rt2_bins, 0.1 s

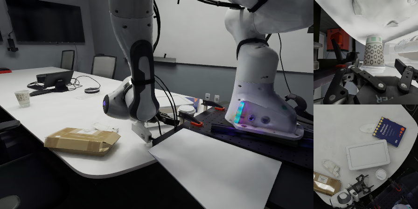R 310 3 92, -23 -88 -41, 97 -26 0, 88. Camera -113 623 431, 61 -72 -33, -76 -64 0

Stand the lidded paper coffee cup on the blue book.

0 128 128 128 128 128 128 0
